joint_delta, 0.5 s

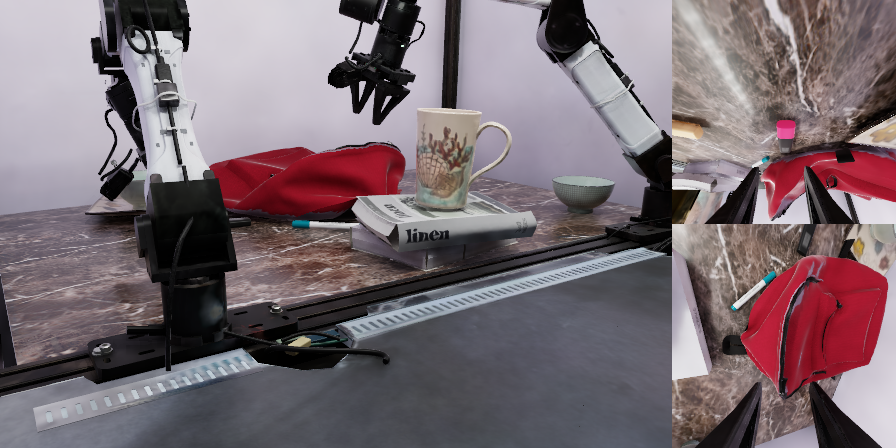R joints 53 129 140 -81 8 -55, 343 -37 195, 31 16 -94, 92 19 34, 50. L joints -7 129 112 -73 25 -88, 424 280 75, -7 -42 -90, 99 -14 -1, 46. Camera -552 563 269, 83 -49 -25, -51 -86 -1

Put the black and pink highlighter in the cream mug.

R500500500500500500501 L485512429605495493501
